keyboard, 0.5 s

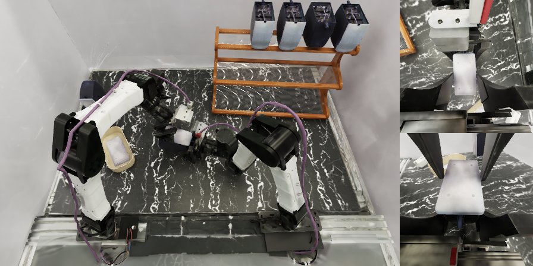R -85 801 423, -95 11 31, 31 1 95, 61. L -103 717 430, 60 77 -21, -31 -2 -95, 59. Camera 849, -2 86 51, 100 2 0

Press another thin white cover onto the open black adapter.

R> x20 L> d7 r8 s1 l3 x19
